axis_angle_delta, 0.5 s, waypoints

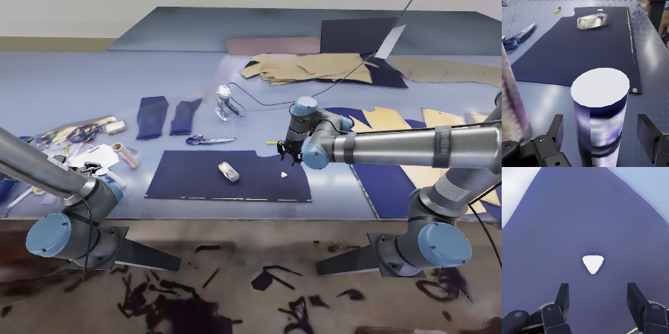R 379 -188 121, -1 0 -100, -58 -82 1, 54. L 288 671 86, 16 -91 -38, -98 -17 0, 68. Camera -112 -14 770, 57 1 -82, 2 -100 1

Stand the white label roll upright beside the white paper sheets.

right position: 0.0 0.0 0.0; rotation: -0.90 0.42 -0.14 0.1
left position: -1.0 5.3 2.5; rotation: -0.61 0.23 0.76 0.1; gripper: 8.0
